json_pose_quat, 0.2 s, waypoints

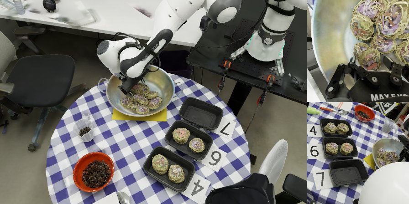R 389 -501 30, -29 26 -92, 87 -34 -36, 81. Camera 1042 -60 958, -53 -28 -80, -47 88 0
{"arm": {"position": [0.389, -0.501, 0.030], "rotation": [0.190, -0.817, -0.542, 0.049], "gripper": 0.081}}

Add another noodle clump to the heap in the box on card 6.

{"arm": {"position": [0.389, -0.503, 0.031], "rotation": [0.191, -0.819, -0.539, 0.048], "gripper": 0.082}}
